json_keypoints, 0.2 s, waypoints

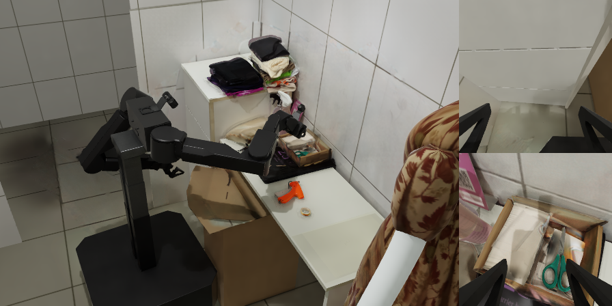R 754 -194 147, 67 21 -71, 27 -96 -3, 65. L 317 264 -204, 85 8 -52, 0 -99 -15, 100. Base. Camera -339 -1622 1239, 38 73 -56, 89 -46 0
{"right": {"points": [673.7, -219.9, 232.3, 742.8, -153.3, 148.6, 766.1, -235.4, 146.0]}, "left": {"points": [215.0, 254.0, -141.4, 317.0, 204.5, -212.9, 317.1, 322.6, -194.7]}, "base": [0.0, 0.0, 0.000]}

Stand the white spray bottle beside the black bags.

{"right": {"points": [658.0, -217.3, 231.3, 727.4, -136.1, 157.4, 762.8, -229.3, 155.4]}, "left": {"points": [215.0, 254.6, -141.6, 316.6, 204.4, -213.2, 317.6, 322.5, -194.8]}, "base": [0.0, 0.0, -0.001]}
